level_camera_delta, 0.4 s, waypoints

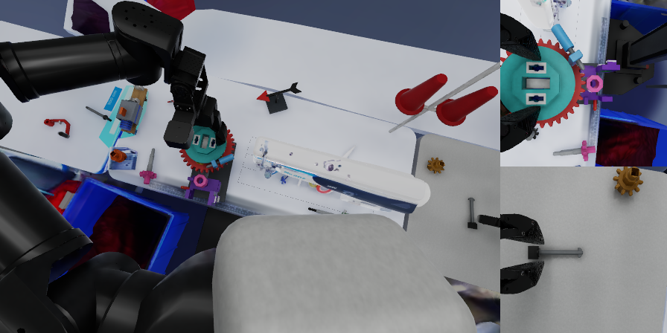R 762 804 -8, 7 98 19, 98 -4 -19, 27. L -129 662 209, -5 97 -26, -98 0 19, 70. Camera 863, 0 98 20, 100 0 0

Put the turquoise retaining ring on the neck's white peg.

R500500500500500500501 L500504500500500500486
